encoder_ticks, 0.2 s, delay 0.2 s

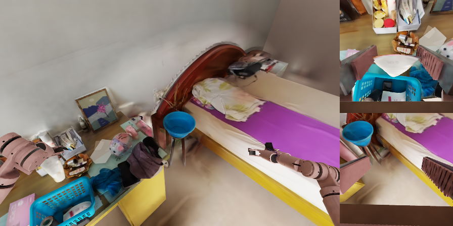R joints -101 83 116 -96 31 45 -15, 577 -459 142, 73 0 -68, 0 -100 0, 81. L joints -89 -85 109 -131 19 112 -64, 459 529 259, 41 33 -85, 62 -78 0, 67. Torso joints 270. Base. Camera 58 -1 869, 75 1 -66, -1 -100 -1
894,2991,3363,951,2404,2558,1878,81,1039,1085,3285,556,2265,3324,1321,67,270,0,0,2048

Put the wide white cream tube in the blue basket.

894,2991,3363,951,2404,2558,1878,81,1123,988,3520,479,2484,3387,1246,26,270,0,0,2047
